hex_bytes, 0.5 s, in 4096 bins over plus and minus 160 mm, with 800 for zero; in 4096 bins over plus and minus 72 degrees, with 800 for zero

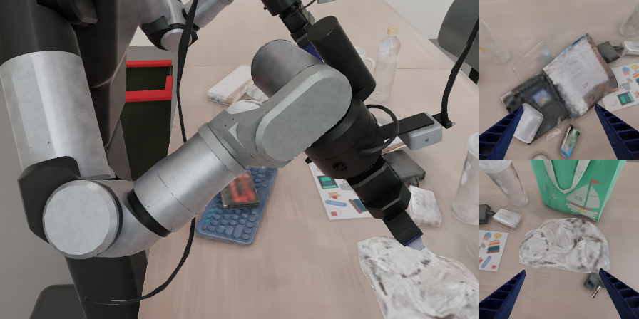R 225 432 470, 63 76 15, 21 2 -98, 103. L 206 433 1073, 64 76 -12, -14 -3 -99, 103. Camera 647, -1 57 82, 100 1 0

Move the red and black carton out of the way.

43A4685B27BA58A8A100040DAFB59C84B583766000
